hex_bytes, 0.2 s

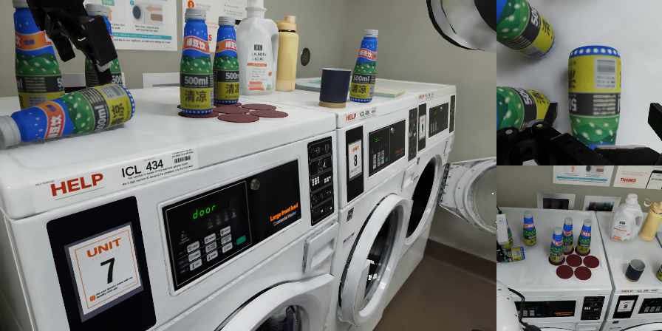R -250 46 541, 0 85 52, 81 30 -50, 85. Camera 145, 2 33 94, 100 -5 0

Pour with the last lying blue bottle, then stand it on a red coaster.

74D7FB8ED7FB7FB7FF000
